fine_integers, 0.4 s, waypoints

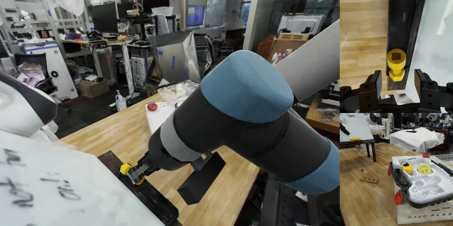R 457 271 274, 61 -2 -79, 12 99 7, 39. Camera 265 450 559, 48 -72 -50, -85 -53 -4
45679,27103,27352,1799,24727,305,3938

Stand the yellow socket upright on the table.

48825,26924,23487,1815,24720,301,3931
